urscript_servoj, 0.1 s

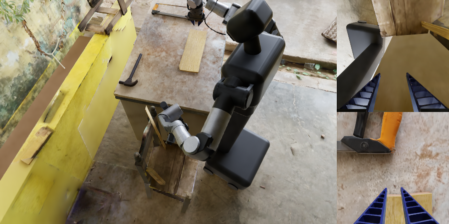R joints -69 -43 18 -46 -33 96 -18, 518 -419 42, 11 -32 -94, -94 -34 0, 29. L joints 6 73 -12 -121 76 75 -38, 184 313 -81, -13 -18 -98, 98 15 -15, 54. Camera -109 811 1204, 29 -38 -88, -83 -56 -4
servoj([-1.2003, -0.7468, 0.3216, -0.8114, -0.5674, 1.6839, -0.3156]) # right
rq_move(184) # right
servoj([0.1123, 1.2743, -0.2110, -2.1100, 1.3339, 1.3127, -0.6577]) # left
rq_move(121) # left

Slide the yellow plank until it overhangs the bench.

rq_move(187) # right
servoj([0.1432, 1.2693, -0.1693, -2.0717, 1.4089, 1.2942, -0.6449]) # left
rq_move(120) # left
